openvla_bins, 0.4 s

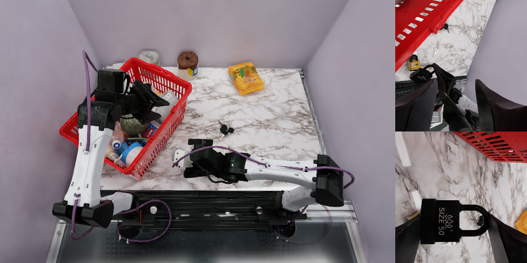R -4 86 882, -55 -17 82, 13 -98 -12, 88. L -123 -80 750, 51 -22 83, 55 -66 -51, 53. Camera 973, 2 -47 -88

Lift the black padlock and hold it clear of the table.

142 114 97 168 151 93 118 151 133 115 85 164 119 127
